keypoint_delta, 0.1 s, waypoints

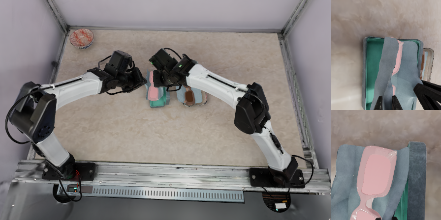R -29 825 523, -29 86 43, 96 24 17, 8. L -103 825 517, 53 75 39, 77 -62 14, 8. Camera 932, -1 91 42, 100 1 0

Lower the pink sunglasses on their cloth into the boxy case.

R500527501511504498496499495 L503530496498500500512492502
